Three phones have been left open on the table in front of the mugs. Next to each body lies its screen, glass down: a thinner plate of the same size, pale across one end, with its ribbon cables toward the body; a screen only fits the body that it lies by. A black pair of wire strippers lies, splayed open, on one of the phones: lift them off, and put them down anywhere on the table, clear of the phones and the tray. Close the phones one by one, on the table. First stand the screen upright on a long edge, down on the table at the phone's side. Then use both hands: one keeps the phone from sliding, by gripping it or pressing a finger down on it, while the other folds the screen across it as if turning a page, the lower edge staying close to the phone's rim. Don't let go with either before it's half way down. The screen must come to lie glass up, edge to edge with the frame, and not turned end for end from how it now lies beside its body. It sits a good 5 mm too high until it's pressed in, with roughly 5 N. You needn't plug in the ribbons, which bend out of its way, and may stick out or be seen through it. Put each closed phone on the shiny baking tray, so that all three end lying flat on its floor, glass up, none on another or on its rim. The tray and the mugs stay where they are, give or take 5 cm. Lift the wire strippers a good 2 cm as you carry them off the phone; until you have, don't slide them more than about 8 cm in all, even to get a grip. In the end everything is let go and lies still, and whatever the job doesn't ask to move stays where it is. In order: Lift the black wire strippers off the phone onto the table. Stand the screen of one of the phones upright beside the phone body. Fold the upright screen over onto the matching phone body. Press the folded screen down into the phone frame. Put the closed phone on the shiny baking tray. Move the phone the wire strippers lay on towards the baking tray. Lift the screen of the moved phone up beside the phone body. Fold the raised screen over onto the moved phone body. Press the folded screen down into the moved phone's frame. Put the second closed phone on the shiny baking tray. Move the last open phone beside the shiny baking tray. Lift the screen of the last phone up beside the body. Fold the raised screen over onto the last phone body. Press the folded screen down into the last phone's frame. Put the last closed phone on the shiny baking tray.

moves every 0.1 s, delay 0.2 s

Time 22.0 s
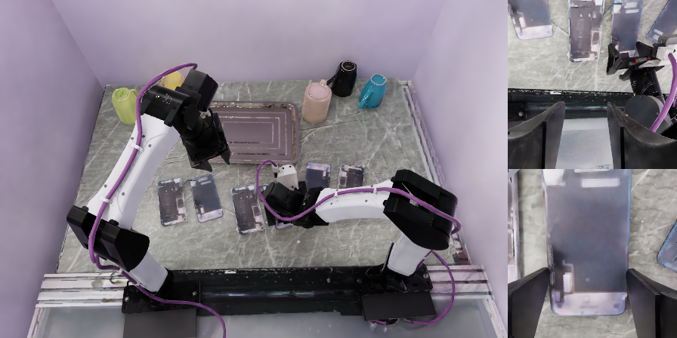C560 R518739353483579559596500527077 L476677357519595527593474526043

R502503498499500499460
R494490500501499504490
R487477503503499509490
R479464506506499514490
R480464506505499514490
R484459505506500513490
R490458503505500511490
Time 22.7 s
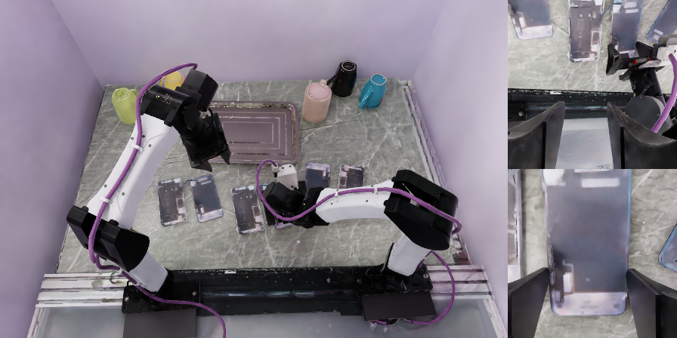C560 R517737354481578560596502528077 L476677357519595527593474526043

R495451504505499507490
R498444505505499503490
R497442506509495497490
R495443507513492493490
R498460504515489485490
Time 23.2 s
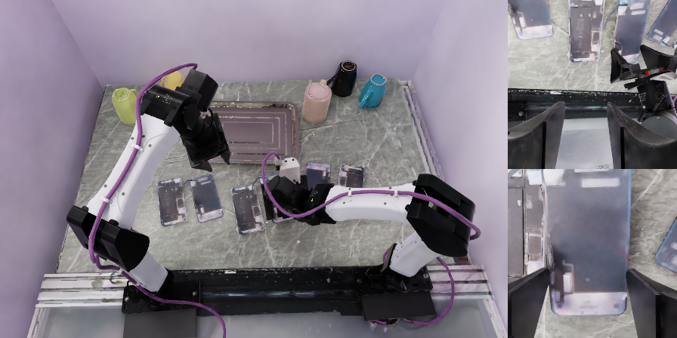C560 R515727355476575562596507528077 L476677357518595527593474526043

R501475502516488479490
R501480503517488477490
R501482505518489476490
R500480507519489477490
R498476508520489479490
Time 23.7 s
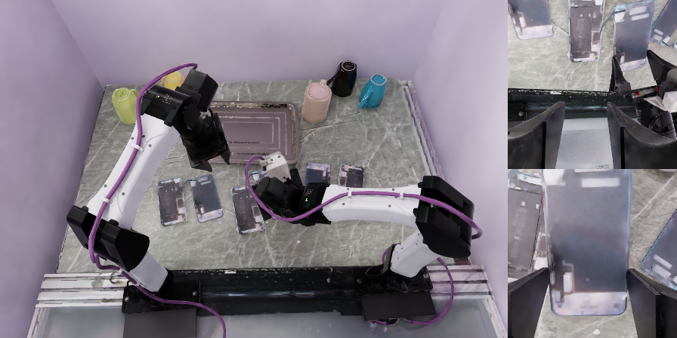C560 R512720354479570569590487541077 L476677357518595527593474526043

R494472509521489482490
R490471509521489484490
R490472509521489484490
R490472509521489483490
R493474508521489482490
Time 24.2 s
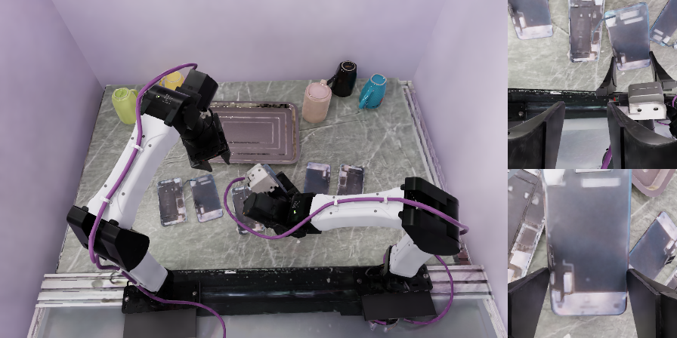C560 R512719353484562577576457550077 L476677357518595527593474526043

R495476506521489480490
R496476505521489481490 L505504500496492499500
R497478505521489480490 L510507500492485498500
R498479504521489480490 L516511501488478496500
R497479504521489480490 L519512501486474495500
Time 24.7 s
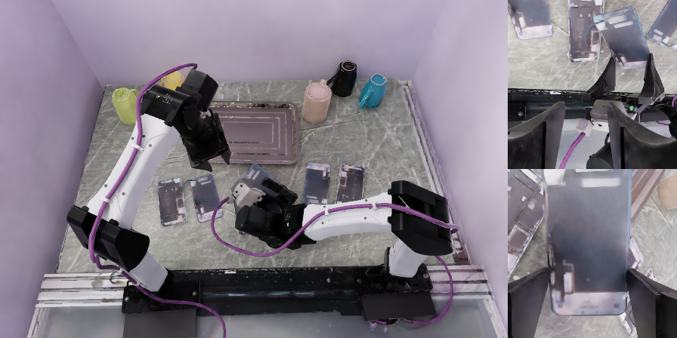C560 R509716354483549585555433550077 L476678357518595526593474528043

R496478504521489480490 L520511500485472495500
R495476503521489481490 L521509499485471494500
R495475503521490481490 L521510499485471494500
R494475502521490482490 L521510499485472494500
R494475501521490482490 L522512503486472494500
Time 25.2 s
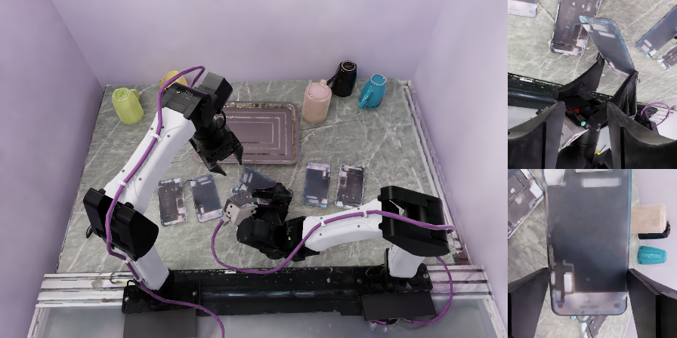C560 R508714354479537591527413541077 L483684358517597516581477554043

R495475501520490482490 L524514506487473493500
R495475500520489482490 L524517506487473493500
R494474500520489483490 L523519504486473493500
R496480499518490484490 L522519502485473494500
R498486498516490484490 L522519502485474494500
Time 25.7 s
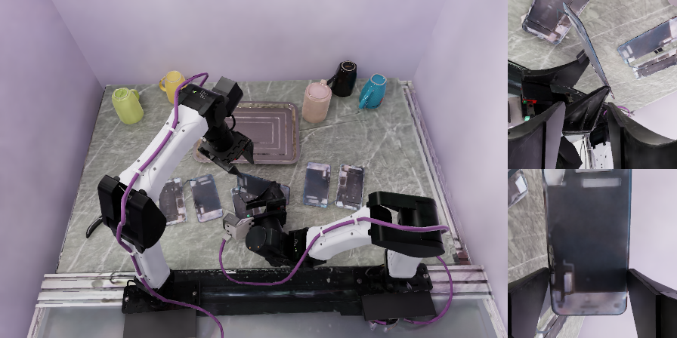C560 R507712354472524593498403525077 L491690360520598507560483578043

R500488498511494489490 L521520502486476495500
R500489499507496494490 L520520502487479495500
R499490500504499498490 L515520498490485497500
R501494500 L510518495492490498500
R503497500502501499490 L506514493494493499500
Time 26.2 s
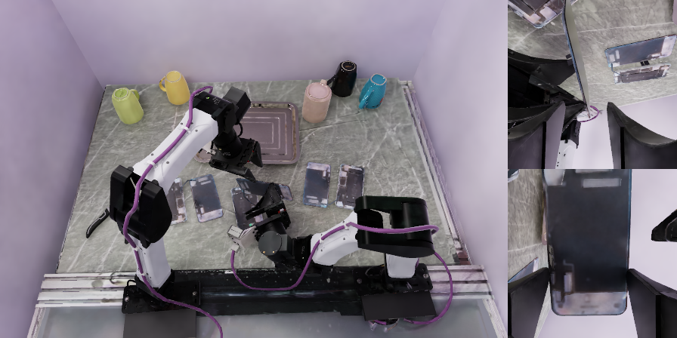C560 R508711354467517593477403510077 L498699361524597498538492592043

R503498500 L504511493495495500500
R502496500 L503508494497496500500
R502495500501501500490 L502507494497497500500
R503494500 L502507493496498501500
R503494501 L501506494497498501500
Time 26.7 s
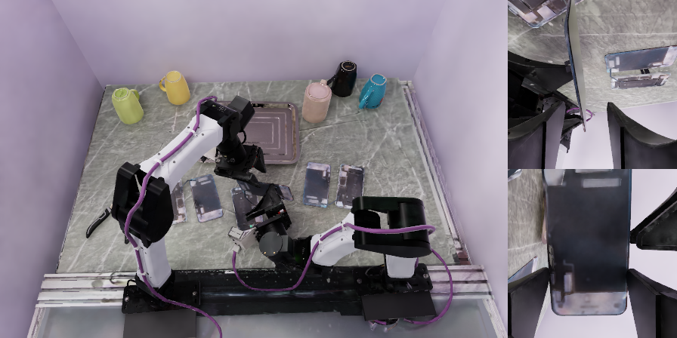C560 R509713354468518593475404509077 L500705360525597495533496594043

R504495501 L501506494496498501500
R503494501 L501506494496497501500
R502494500 L500503495496497501500
R501493500 L500502495497497501500
R501493500 L500501495497498501500
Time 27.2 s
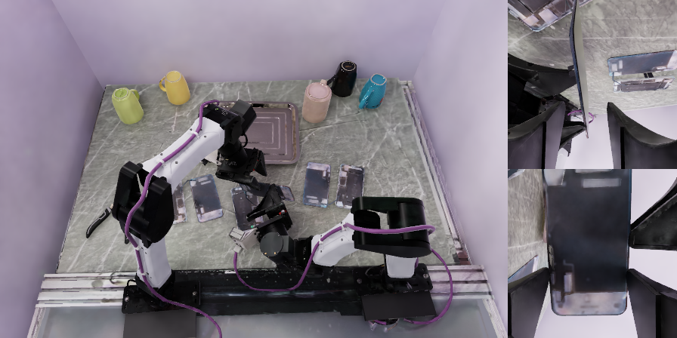C560 R510713354468518593474404510077 L500707359525597494534497594043

R501493501 L499501495497498501500
R501492501 L499500495497498501500
R501493501 L499500496497498501500
R501493500 L499500495497498501500
R500493500 L499500495
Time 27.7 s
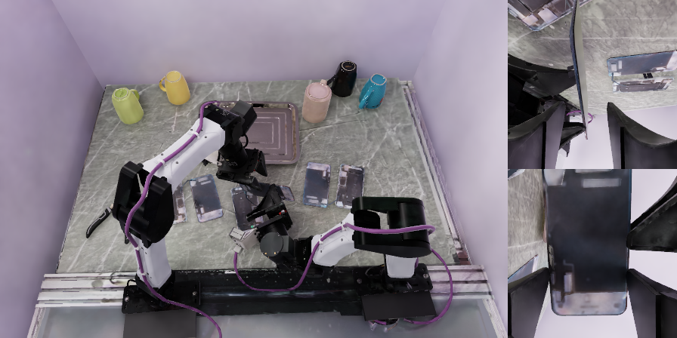C560 R510713354468518593473404509077 L501708359525597494533497595043

R500494500 L498500496
R500494500 L498500497
R500495500
R499496500
R499498500
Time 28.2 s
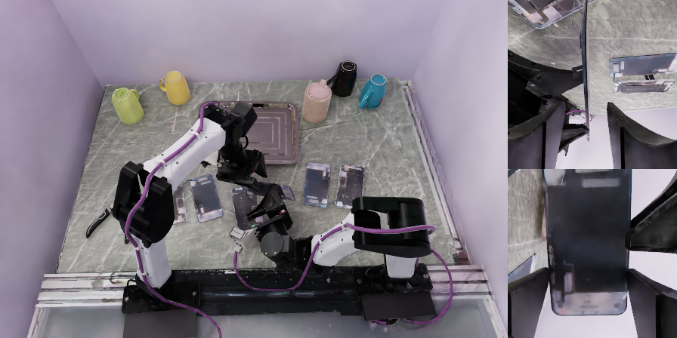C560 R510713354468517593474404509077 L501708358524597492531500595043

hold
hold
hold
L500500501500500499460
L500500501500500499460
L501500500500501500471
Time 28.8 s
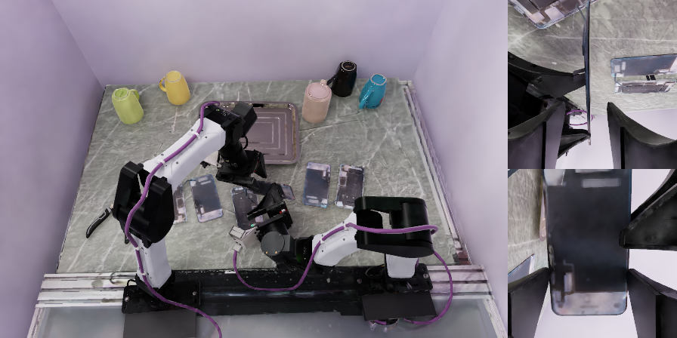C560 R510712354468517593475404509077 L500708358524597492531500595036

hold
hold
hold
R499500500500500500514
R499500500500500500509
R499500500500500500509
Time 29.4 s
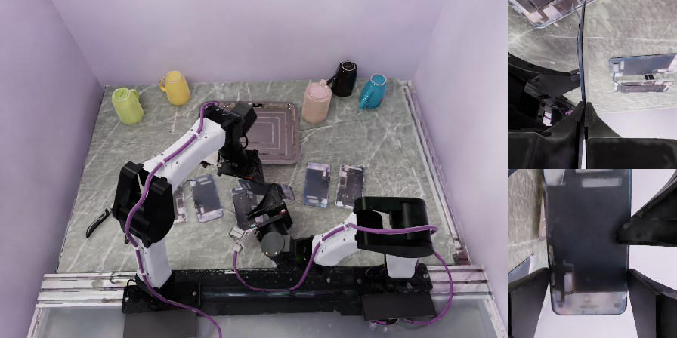C560 R510712354468517593475404508077 L501708358524597492531500595002

hold
L501497502
L501497502
L501497502
R501503494499503499500 L501497502
R502506489498506497500 L501497502
R493504478495502499500 L501497503
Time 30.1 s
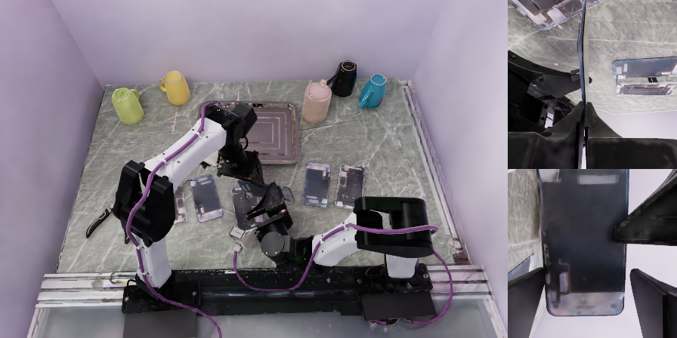C560 R510712354468517593475404509085 L500708358523597490531502595003

R484502469491496501500 L501497503
R478507470485490501500 L499498504505507501499
R477511476481487501500 L497499505507515503499
R477518481476486500500 L496501505508522505499
R476525481474485498500 L496505505509526507499
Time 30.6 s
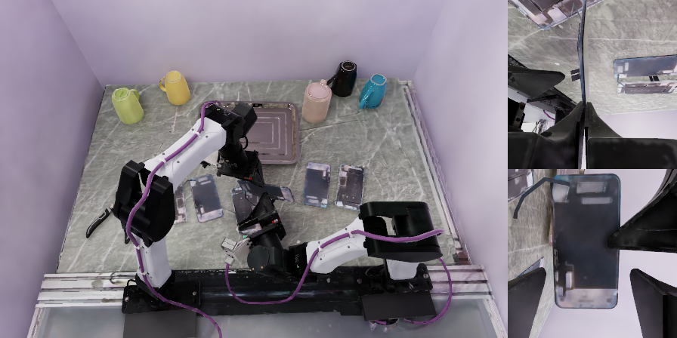C560 R503711345464523591476404515085 L500708358523597491534500594003

R477527481473484497460 L495510503508529509499
R477525481473485497460 L494512502508530509499
R478524481473485498460 L494511503508530509499
R478523481473486498460 L494510504509530509499
R475524482474486499460 L495510506509530509499
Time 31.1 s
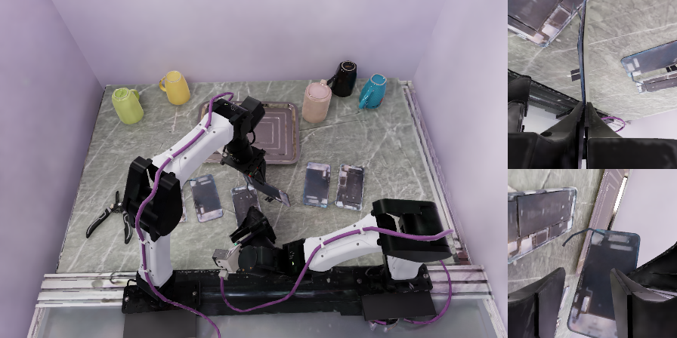C560 R494717339450545574471411535045 L501708360518598495561493579003

R472526482475485500474 L496511507510530508499
R478532490480488499500 L497511509510528507499
R486538497484492497500 L498511510509524506499
R493542501489494495500 L500509512510520505499
R494532501492496497500 L502508513509515503499
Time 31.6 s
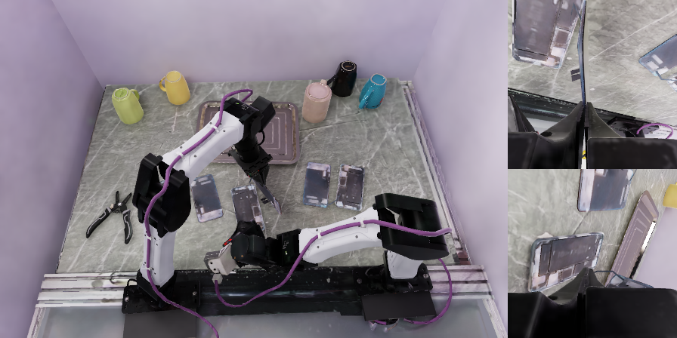C560 R485722335440561553466421551000 L501710361511599499584491554003

R495521499494497499500 L501511510507514504499
R497513497496497500500 L501514507506513504499
R499511496497497499500 L501516506505513505499
R501512497497498499500 L501516505505512504499
R502512497498498498500 L500516505505511504499
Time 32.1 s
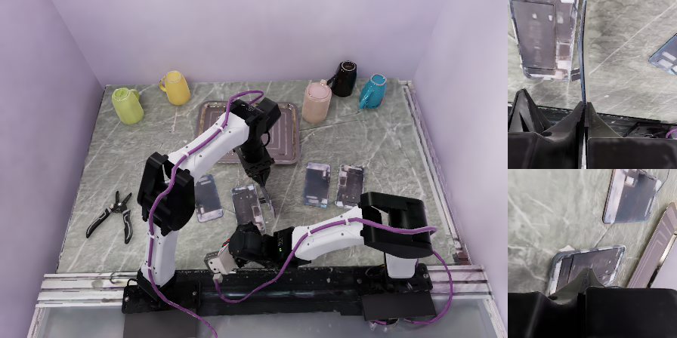C560 R484730335441566547461426556000 L502713362508600502593492537003

R503513497498498498500 L499517505505510504499
R503513497498498498500 L498520503504510505499
R504514497498498498500 L497520502503509505499
R504514497498498497500 L496518502502506505499
R505514497498498497500 L496515502502504504499
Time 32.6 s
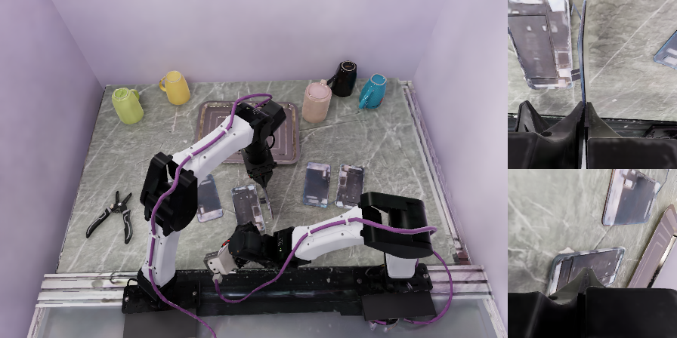C560 R484730335440566546462426556000 L503715362508600505597491524003

R505514497498499497500 L495513502502502504499
R505514497498499497500 L495512502501501503499
R505514498498499497500 L495511502501500503499
R504512498499499497500 L496509502
R503507499 L498506502
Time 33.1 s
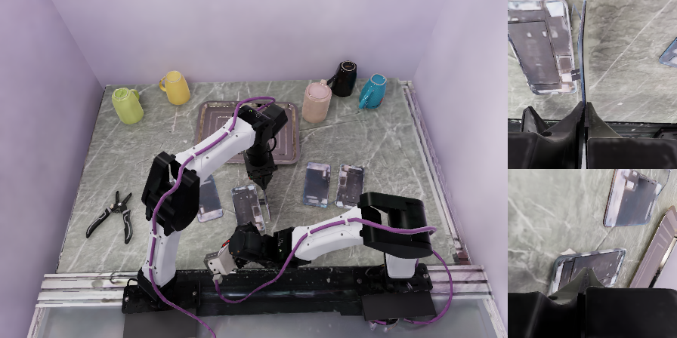C560 R484731334440566545461427556000 L503717362506600506598493520003

L499504502
R499498501
R499498501
R499498501
R500498501
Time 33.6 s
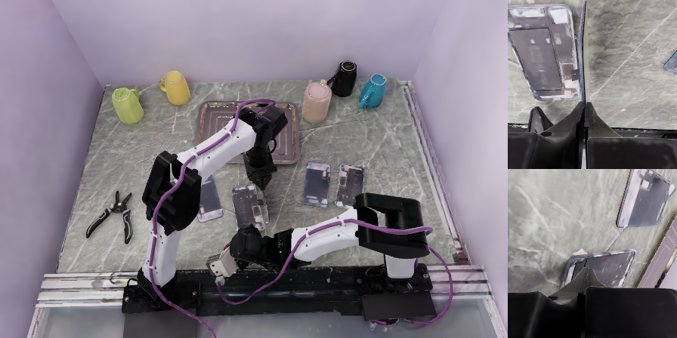C560 R485734334442568544459429556000 L502719363504600507598494520003

R500498501
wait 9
R500502500500500499500 L500503499499500501499
R501506500 L500507499
R502509500500500497500 L500510499498500502499
R503513500499500496500 L500511499498500502499
R503513500499500496500 L500507499
R503515500499500496500 L500506499498500501499
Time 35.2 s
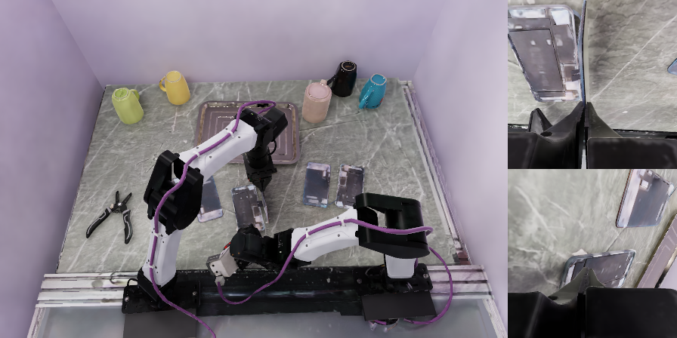C560 R485734334442568544459428556000 L502721363503600505598496520003

R504515499499500496500 L500505499
R503514499499500496500 L500505500498500501499
R503512499499500496500 L500507499
R502511499500500497500 L500507499498500502499
R502509499 L501505499
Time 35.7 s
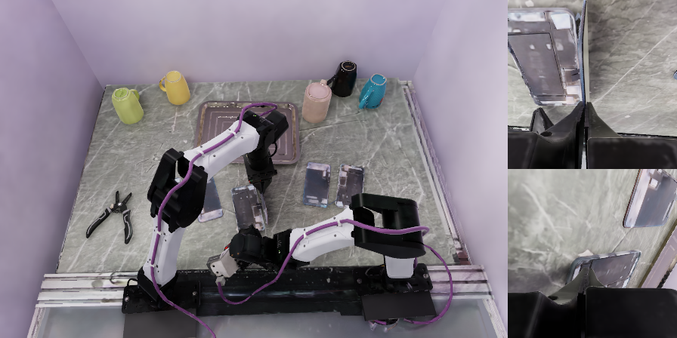C560 R486736334443570544457430557000 L501724362501600503598498520003

R502508499 L500505500
R502508499 L500504500
R502507499 L500504500
R501507499 L500504500
R501504499 L500504500
